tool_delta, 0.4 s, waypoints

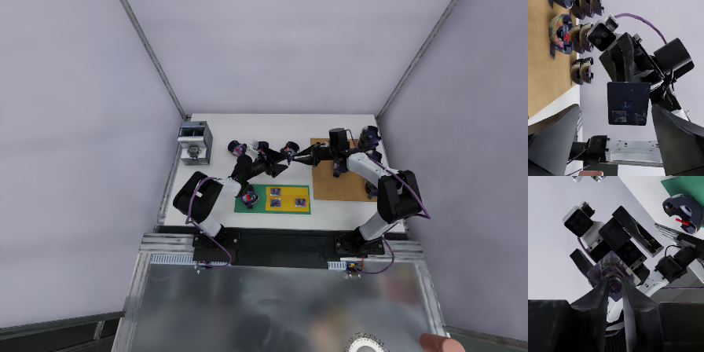R 109 766 498, -88 42 23, 15 70 -70, 15. L 63 776 486, 83 6 55, 3 -100 6, 75. Camera 966, -3 88 47, 100 3 0

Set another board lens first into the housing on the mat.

R500499497499499500485 L505512491496502502501
